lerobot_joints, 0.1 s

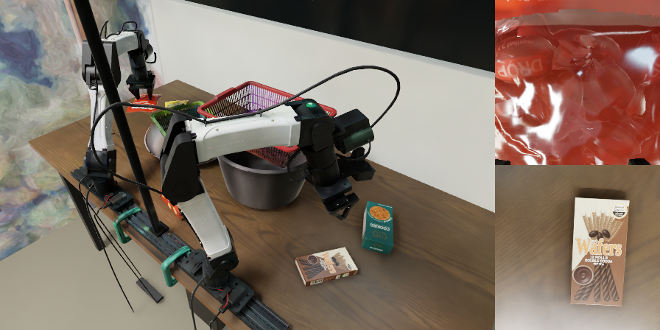R joints -35 75 77 -71 -1 -1, 231 -411 241, 30 -20 -93, -56 -83 0, 88. L joints 32 122 115 -81 -1 -7, 349 484 152, 1 5 -100, 65 -76 -3, 43. Camera -283 -571 759, 60 48 -64, 63 -77 1
{"right_j1.pos": -35.1, "right_j2.pos": 75.0, "right_j3.pos": 77.1, "right_j4.pos": -71.1, "right_j5.pos": -1.1, "right_j6.pos": -1.3, "right_grip.pos": 99, "left_j1.pos": 32.3, "left_j2.pos": 121.9, "left_j3.pos": 114.8, "left_j4.pos": -81.0, "left_j5.pos": -1.5, "left_j6.pos": -7.1, "left_grip.pos": 49}

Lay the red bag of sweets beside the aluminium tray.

{"right_j1.pos": -35.1, "right_j2.pos": 75.0, "right_j3.pos": 77.1, "right_j4.pos": -71.1, "right_j5.pos": -1.1, "right_j6.pos": -1.3, "right_grip.pos": 100, "left_j1.pos": 36.7, "left_j2.pos": 122.2, "left_j3.pos": 116.6, "left_j4.pos": -78.6, "left_j5.pos": 1.8, "left_j6.pos": 7.0, "left_grip.pos": 38}
